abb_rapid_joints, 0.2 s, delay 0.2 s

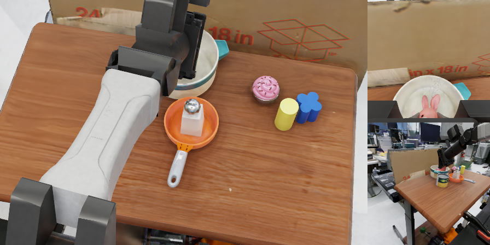R joints 0 142 123 -20 0 0, 640 -1 62, 77 0 -64, -1 -100 0, 25. Camera 158 -144 798, 44 12 -89, 27 -96 0
MoveAbsJ [0.0,142.4,122.8,-20.3,0.3,0.2], vmax, fine, tool0;
g_MoveTo 25.0;

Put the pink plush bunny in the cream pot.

MoveAbsJ [0.1,144.8,124.5,-20.4,0.2,0.3], vmax, fine, tool0;
g_MoveTo 18.6;
